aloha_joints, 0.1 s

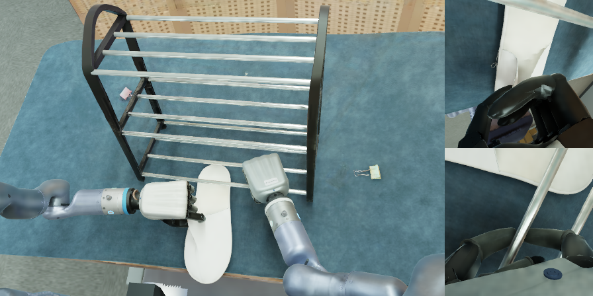R joints 27 -104 19 -93 -66 53 -54, 369 -65 42, 7 32 -94, 90 39 20, 0, tips 10 108 101, 0 115 134, -12 84 85, -29 82 72, -45 83 62. L joints -47 -104 4 -41 135 83 -18, 270 54 49, -25 -48 -84, 21 -87 44, 16, tips -6 94 111, 10 114 143, 21 81 96, 34 87 76, 51 86 67. Camera 2 -197 893, 47 22 -85, 16 -97 -17
[-0.815, -1.820, 0.073, -0.723, 2.349, 1.440, -0.316, 0.17, -0.006, 0.094, 0.111, 0.010, 0.114, 0.143, 0.021, 0.081, 0.096, 0.034, 0.087, 0.076, 0.051, 0.086, 0.067, 0.469, -1.824, 0.339, -1.621, -1.158, 0.925, -0.942, 0.00, 0.010, 0.108, 0.101, 0.000, 0.115, 0.134, -0.012, 0.084, 0.085, -0.029, 0.082, 0.072, -0.045, 0.083, 0.062]

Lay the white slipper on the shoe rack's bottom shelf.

[-0.678, -1.756, 0.043, -0.978, 2.288, 1.326, -0.118, 0.00, -0.006, 0.094, 0.111, 0.010, 0.114, 0.143, 0.021, 0.081, 0.096, 0.034, 0.087, 0.076, 0.051, 0.086, 0.067, 0.469, -1.824, 0.339, -1.621, -1.158, 0.925, -0.942, 0.00, 0.010, 0.108, 0.101, 0.000, 0.114, 0.134, -0.012, 0.084, 0.085, -0.029, 0.082, 0.072, -0.045, 0.083, 0.062]
